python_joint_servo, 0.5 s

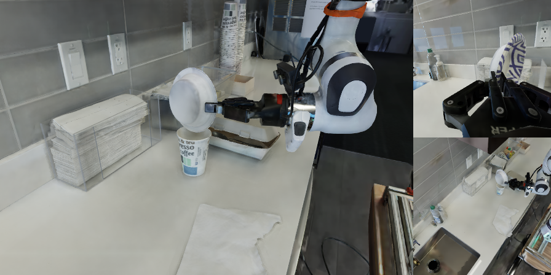R joints 7 16 -41 -159 126 85 20, 492 -79 204, 92 40 1, 40 -91 -12, 11. Camera 237 459 435, 39 -80 -46, -89 -45 2
arm.servo_j([0.125, 0.279, -0.712, -2.770, 2.198, 1.491, 0.347])
arm.gripper.move(0.011)

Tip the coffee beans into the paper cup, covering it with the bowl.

arm.servo_j([0.067, 0.258, -0.679, -2.798, 2.245, 1.470, 0.764])
